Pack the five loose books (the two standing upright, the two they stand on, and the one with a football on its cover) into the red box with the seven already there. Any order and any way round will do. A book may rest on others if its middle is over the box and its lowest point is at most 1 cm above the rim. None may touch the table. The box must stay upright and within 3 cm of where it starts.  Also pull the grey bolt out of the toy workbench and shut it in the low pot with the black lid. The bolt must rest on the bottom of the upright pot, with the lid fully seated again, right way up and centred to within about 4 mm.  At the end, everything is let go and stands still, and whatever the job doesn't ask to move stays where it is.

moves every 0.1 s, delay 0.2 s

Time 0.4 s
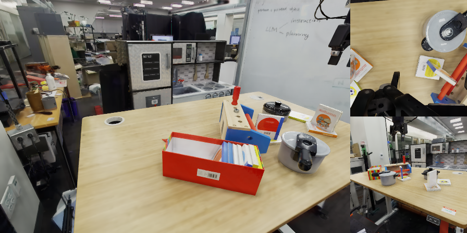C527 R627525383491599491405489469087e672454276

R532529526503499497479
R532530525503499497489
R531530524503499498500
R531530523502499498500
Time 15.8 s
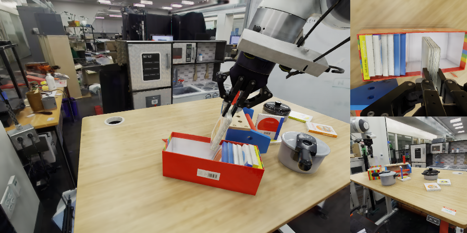C527 R532548346473596508407472524013e651456286

R496501502
hold
hold
R503499500
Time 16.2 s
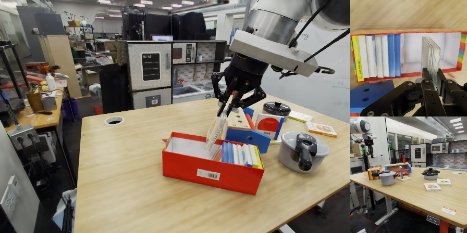C527 R529548347473596507407472524013e649457288

R503499500
R503499500
R503499499
R503499499
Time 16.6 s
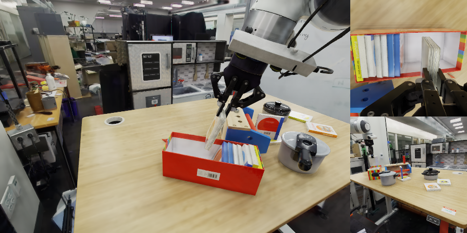C527 R529548348472596507407472524013e649457288

R502499499
R503499499
R503499499
R503504499
R504509500
R504518500
R504525500
R502531500
R500535501
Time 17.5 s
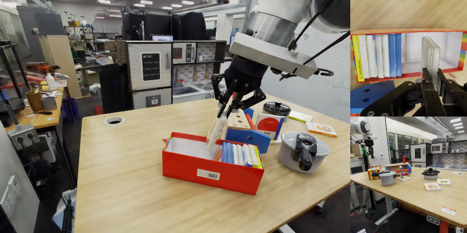C527 R530550347473596507407472525013e649457288

R498537501
R498538501
R497538501
R497535501
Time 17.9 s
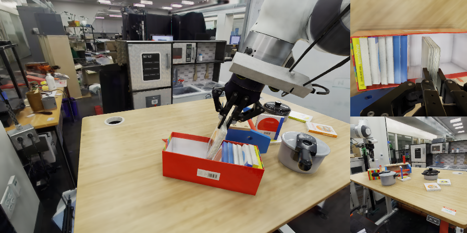C527 R531558347473596507407472525013e648457290

R497528501
R497524500
R498520500
R499518499
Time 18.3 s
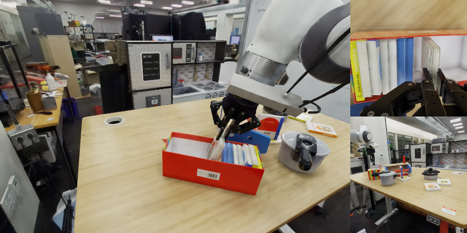C527 R531567348473596507407472524013e645458293

R499517499
R500515499
R502514499
R503514499
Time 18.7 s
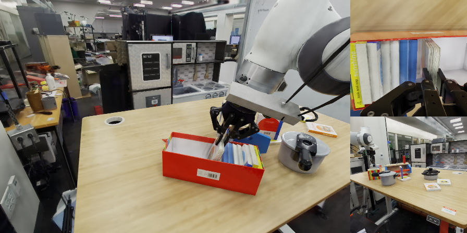C527 R531571347473596507407472524013e644459294

R502511499
R501509500
R500507500
R499506501
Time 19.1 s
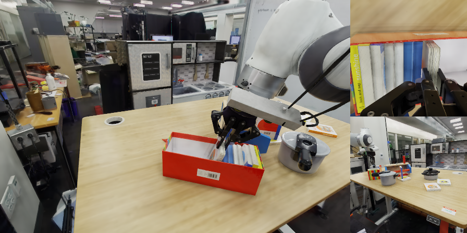C527 R532573347473596507407472524013e644459294

R499506501
R498505501501500501514
R497504501501500501509
R498503501500500500509
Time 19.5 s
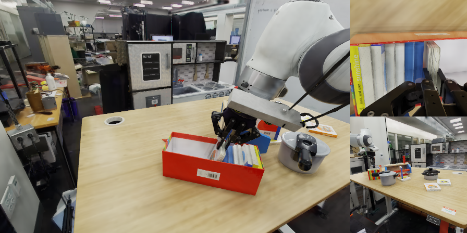C527 R532574347472596507407471524013e644459294

hold
hold
hold
hold
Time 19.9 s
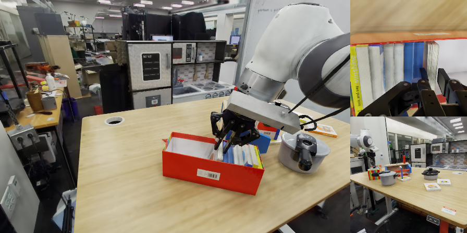C527 R532575347472596507407471524021e643459295

hold
R499496500
R498493500
R497486500
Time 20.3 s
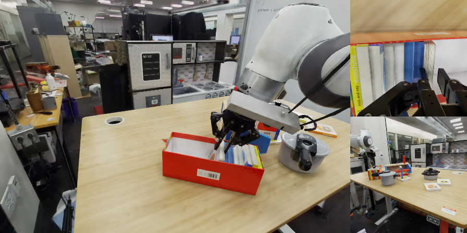C527 R532575347472596507407471524021e643460295

R498480500
R499473499
R501466498
R511464503499508498500
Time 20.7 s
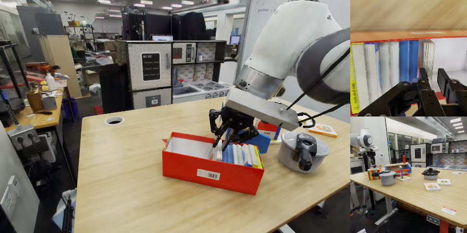C527 R530572348471595508408470524021e643459295

R520465508498515497500
R530472515498521496500
R536479520498523495500
R540486523498525494535
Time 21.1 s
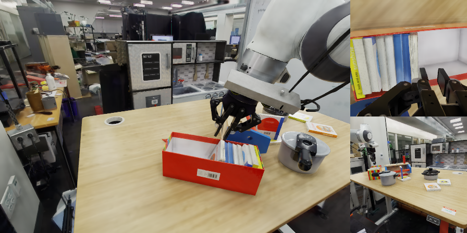C527 R532564350473596509410471532021e646458292

R541491524497525494535
R542494524497525495532
R542495524497525495523
R542496523496525495514
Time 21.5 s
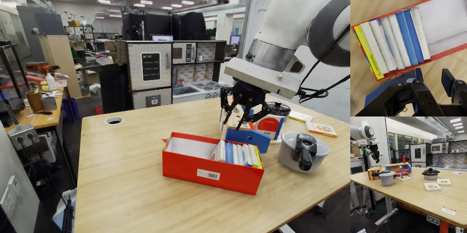C527 R542561358480597513420476554037e649457290

R542496523496525496506
R541496522496525496500
R540496523496525496500
R540496522496525496500
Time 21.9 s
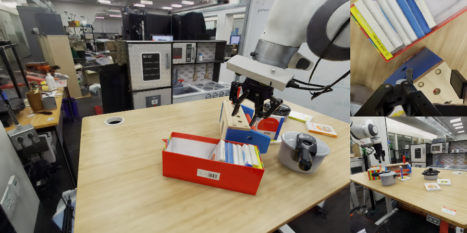C527 R552561366487598514436481574056e651457291

R539496522495525497500
R538496523495525497500
R537496523495525497500
R536497523495525498500
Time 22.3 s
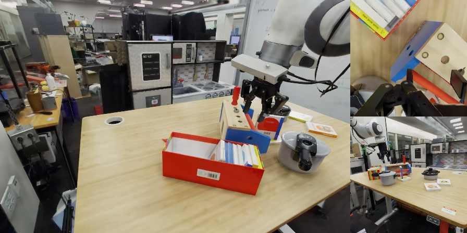C527 R564561374494599513457486589056e653456292

R535498523495524498500
R534499523494524499500
R533500524493524499500
R521500516494517500500
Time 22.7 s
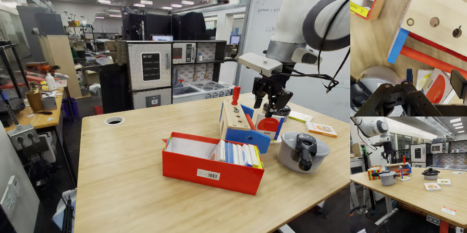C527 R575561382498599510481490598056e654456293

R518501514494516500500
R514501511494516501500
R514500510494515501500
R509499507495511502500
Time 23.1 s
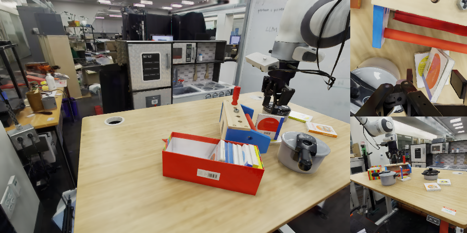C527 R584562389501600507500493600056e654457295

R507499506495509502500
R506499504495509502500
R505499504495508502500
R505499504495508502500
